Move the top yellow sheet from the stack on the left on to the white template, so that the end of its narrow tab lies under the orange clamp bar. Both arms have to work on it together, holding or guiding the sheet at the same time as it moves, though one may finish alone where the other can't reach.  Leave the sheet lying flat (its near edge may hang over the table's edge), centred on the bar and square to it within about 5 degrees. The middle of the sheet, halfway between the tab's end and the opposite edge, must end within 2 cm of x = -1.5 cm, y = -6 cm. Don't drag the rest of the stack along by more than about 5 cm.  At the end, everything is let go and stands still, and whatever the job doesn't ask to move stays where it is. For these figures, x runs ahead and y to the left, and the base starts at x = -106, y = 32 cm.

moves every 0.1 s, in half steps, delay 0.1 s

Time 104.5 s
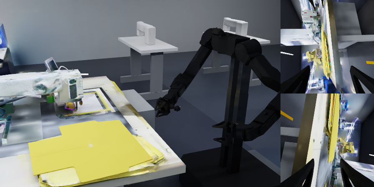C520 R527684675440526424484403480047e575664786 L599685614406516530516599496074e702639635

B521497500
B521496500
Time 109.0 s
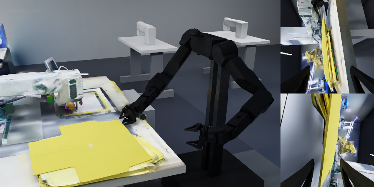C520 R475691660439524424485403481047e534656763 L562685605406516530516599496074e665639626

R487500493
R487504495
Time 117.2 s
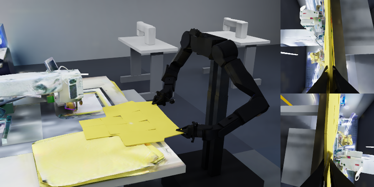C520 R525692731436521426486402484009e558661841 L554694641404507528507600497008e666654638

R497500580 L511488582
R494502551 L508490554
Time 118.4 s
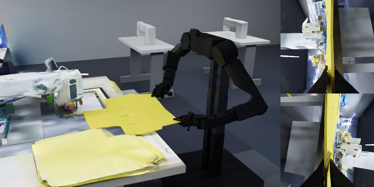C520 R525692765437521425487402483009e562639863 L554694675404505528505600498008e670663652

R461508579 L474486584
R468512559e508474518 L478478560504502506493
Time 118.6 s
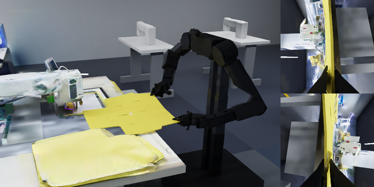C520 R523691768437519424487402486009e562636865 L553696679404508527507600497008e670664653

R470508555e510480514 L479478554502502505493
R468502561 L478484562
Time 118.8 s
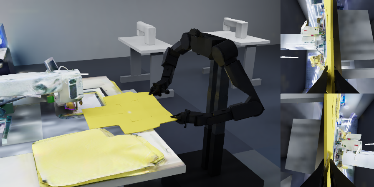C520 R521692776437520425487402484009e563632867 L551695686404507527506600498008e668668658

R461508579 L469482580504502506493
R468508559 L477476560506502506493
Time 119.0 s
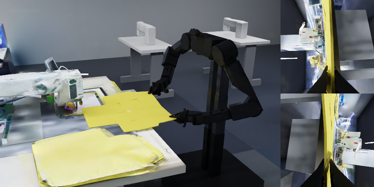C520 R519692781437520425486402486009e563630869 L549696692404508527507600497008e666670660

R472508556 L479480554
R470504561 L478484560
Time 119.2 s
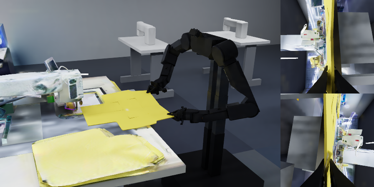C520 R517692786437521425486402485009e563627870 L546696697404507527507600498008e664672664

R462506582 L471482581502502505493
R471508558 L478478556504502506493
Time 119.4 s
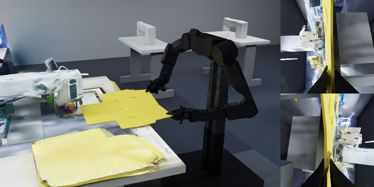C520 R515692792437520425486402486009e563625870 L545696703404508527507600497008e662674666

R472506554 L480482550
R468502561 L477490558
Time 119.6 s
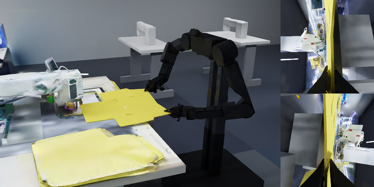C520 R513693797437521425486402484009e562622871 L543695708404506527506600498008e660676670

R463506580 L472488579
R463508586 L468488582
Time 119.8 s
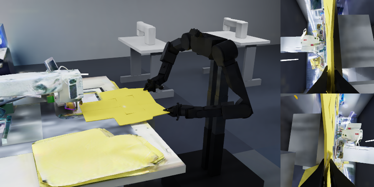C520 R511693802437520425486402486009e562621872 L540694713404506527506600498008e658678673

R465506581 L472494577
R466504577 L474498573
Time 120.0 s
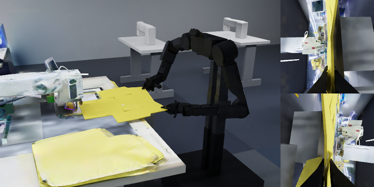C520 R508693809437520425486402485009e562620872 L538694721404505527505600498008e654680678

R465504579 L473494575
R465502581 L471496575
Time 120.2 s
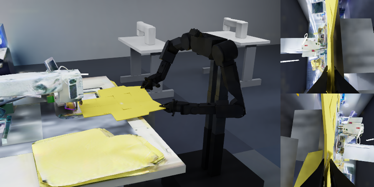C520 R505693816438521425486402485009e562619872 L535694727404505527505600498008e651682682

R466504577 L474496572
R465504579 L474496573
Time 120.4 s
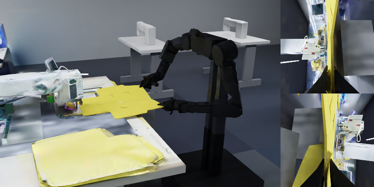C520 R503694823438521425485402485009e562619872 L533694734404505527505600499008e648684687

R463502578 L473498575
R464502570 L474498567
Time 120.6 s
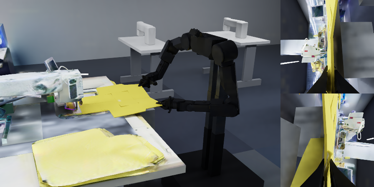C520 R501694830438522424485402484009e562618872 L530694741404505527505600499008e644685691

R449502554 L456498550
R430502541 L440500536
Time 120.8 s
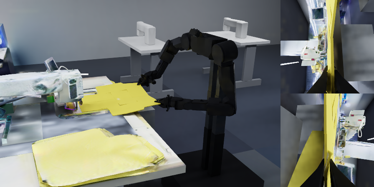C520 R498694837438523425485403482009e562619872 L528694747404505528505600499008e640685695

R439498523496504505493 L450496520e436504496
R442502503496506505493 L451496501e439502480
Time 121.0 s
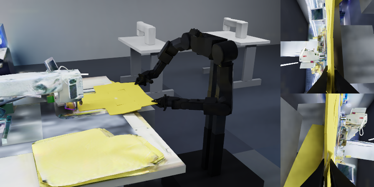C520 R493694840439523425485403482009e561620871 L522694750404505527505600499008e635686697

R445506489497504503493 L455504488
R444502478494504504493 L457512478
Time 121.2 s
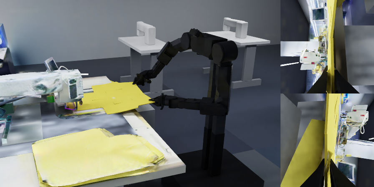C520 R490694841438524425484403482009e560622871 L519693752404504528504600500008e630686696

R452502481496504505493 L466510482
R459504483 L471512485e466496477
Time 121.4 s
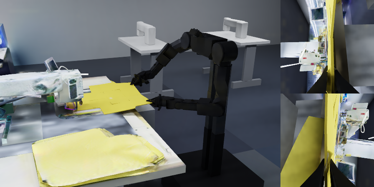C520 R484695839438523425485403482009e559624869 L514694750404505529504600498008e625686694

R463506485 L473506486e464496475
R468506489 L476500489
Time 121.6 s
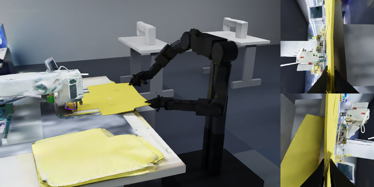C520 R481695838437523425486403483009e558626868 L511695749404505528505600499008e622686693

R474506489 L485508488
R480504491 L493512489
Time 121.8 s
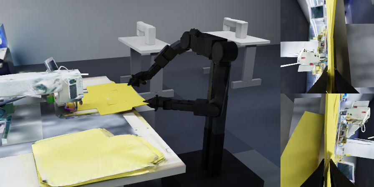C520 R479695838437522426486403483009e557627867 L509695748404504528504600499008e619685692

R480504491 L490506488
R478506490 L488504487e478496477
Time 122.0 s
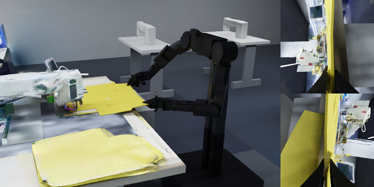C520 R478696838437522426486403483009e556628866 L508696748404505528505600498008e618685691

R474506489 L483504488e473494475
R478504490 L487504489
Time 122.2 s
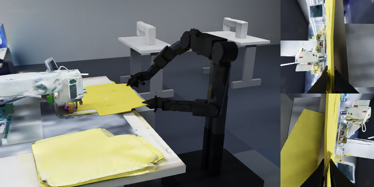C520 R477696837437522426486403483009e556629866 L507696748404505528505600500008e616685691

R484504490 L495506490
R490502492 L503508492
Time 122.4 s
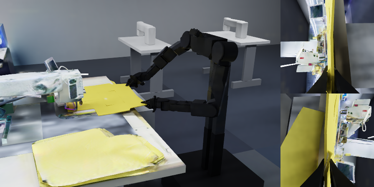C520 R476696837437522426486402483009e555629865 L505696747404504528504600498008e614684689

R492502493 L503504492
R492502493 L503504492
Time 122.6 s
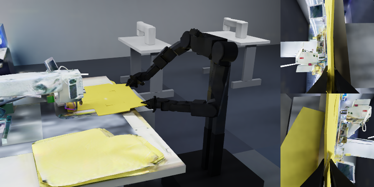C520 R476696837437522426486402483009e555630865 L505696747404504528504600498008e614684689

R492502493 L503504492
R492502493 L503504492
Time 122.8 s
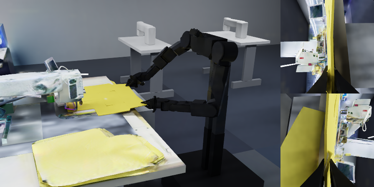C520 R476696837436522426486402483009e555630865 L505696747404505528504600499008e614684689

R496500494 L502502494
R497498497
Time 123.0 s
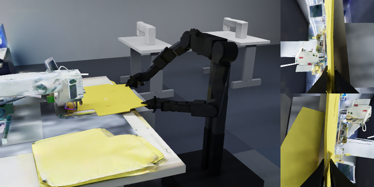C520 R475697836436521426486402484009e555631864 L505697746404505528505600499008e614684689

hold
hold
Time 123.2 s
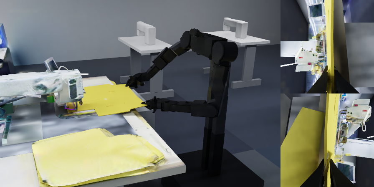C520 R475697836436521426486402484009e555631864 L506697746404505528505600499008e614684689

R498498499500500500540 L502502501500500500540
R498500499500500500540 L503502499500500500540
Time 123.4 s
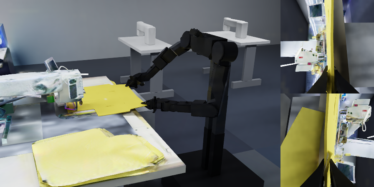C520 R475697836436521426486402484012e555631864 L506697746404505528505600499012e614684688

R500500500500500500534 L502502501500500500535
R502502501500500500514 L500502500500500500514
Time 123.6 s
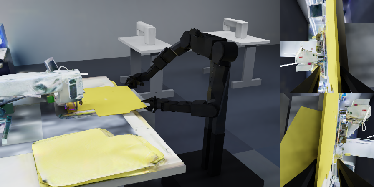C520 R475696836436521426487402484036e555631864 L506697746404505528505600499036e614684688

R504502501
R504504501
